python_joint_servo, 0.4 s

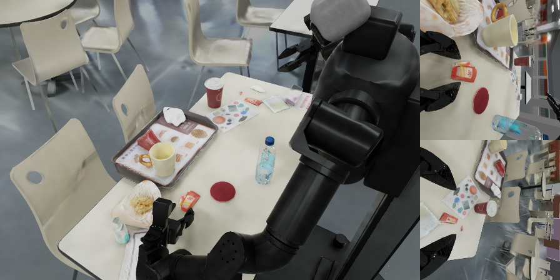R joints 4 -7 -48 -130 32 47 93, 374 -453 233, 76 29 -58, 36 -93 1, 92. L joints -15 44 -34 -53 29 -31 -66, 397 237 26, 21 -89 -41, -97 -23 0, 50. Camera -26 755 967, 38 -62 -69, -86 -52 0
right.servo_j([0.063, -0.122, -0.836, -2.262, 0.555, 0.815, 1.616])
right.gripper.move(0.092)
left.servo_j([-0.257, 0.775, -0.598, -0.932, 0.503, -0.535, -1.150])
left.gripper.move(0.050)

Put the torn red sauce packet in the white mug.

left.servo_j([-0.286, 0.740, -0.604, -0.867, 0.495, -0.559, -1.179])
left.gripper.move(0.051)
